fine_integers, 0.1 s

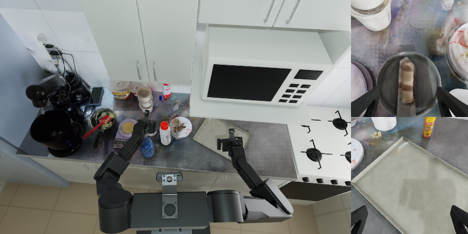R 424 -336 165, 77 6 -64, 8 -100 0, 100. L 565 141 119, 60 -18 -78, -26 -96 2, 69. Camera -117 -19 1274, 54 -1 -84, -3 -100 0
42408,-33643,16509,-28129,-1166,-13172,9958,56459,14127,11879,28438,-3749,10011,6916

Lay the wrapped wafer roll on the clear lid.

42406,-33647,16507,-28132,-1168,-13171,10000,51183,18538,12514,27615,-3707,12064,6998
